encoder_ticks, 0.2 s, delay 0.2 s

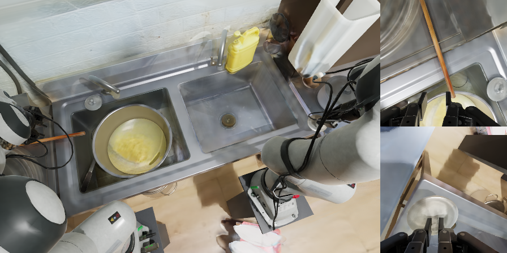R joints -50 -6 -21 -154 22 134 62, 173 -616 335, 21 29 -93, -52 84 14, 14. L joints 23 -13 -2 -148 -4 147 -41, 450 480 433, 20 5 -98, 89 -42 16, 31. Camera -31 50 1196, 38 -13 -92, -32 -95 0
1478,1979,1814,298,2301,3573,2754,14,2312,1905,2027,363,2006,3720,1581,31

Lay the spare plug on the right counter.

1425,2180,1773,498,2452,3538,2801,0,2362,2146,2104,520,1813,3770,1677,32
